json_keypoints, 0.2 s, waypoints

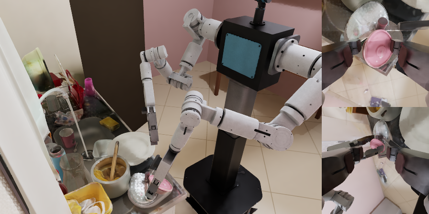R 595 4 181, 33 72 -62, -32 -53 -79, 86. L 672 128 50, 15 -27 -95, -87 -49 0, 102. Base. Camera 1034 711 945, -46 -68 -56, -83 56 0
{"right": {"points": [555.7, -81.8, 254.9, 611.8, 32.2, 222.4, 578.0, -23.9, 139.3]}, "left": {"points": [653.8, 160.6, 163.7, 618.9, 98.0, 49.7, 725.0, 158.2, 49.4]}, "base": [0.0, 0.0, 0.000]}

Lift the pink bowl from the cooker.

{"right": {"points": [555.9, -81.9, 254.8, 611.8, 32.1, 222.1, 578.0, -23.9, 139.4]}, "left": {"points": [652.7, 158.6, 164.2, 627.6, 101.5, 50.1, 714.7, 150.6, 50.2]}, "base": [-0.2, -0.2, 0.000]}
